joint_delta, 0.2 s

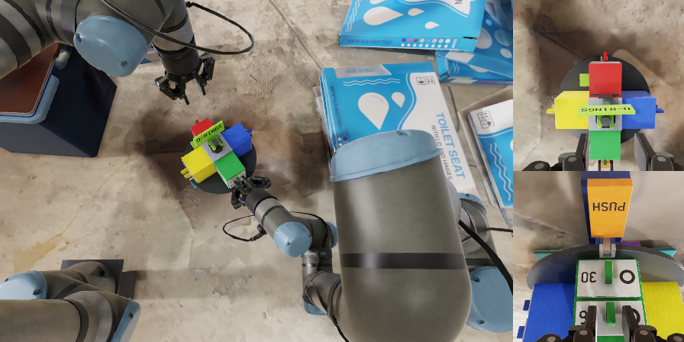R joints -1 -136 -135 36 50 -139, 312 46 155, 63 44 -64, -57 82 0, 25. L joints -108 -98 -98 -75 89 307, 464 153 403, 0 0 -100, 57 -82 0, 43. Camera 75 7 945, 33 -1 -94, -1 -100 1

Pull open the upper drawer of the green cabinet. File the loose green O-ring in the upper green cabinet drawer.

R550571434460472555499 L500500500500500500501
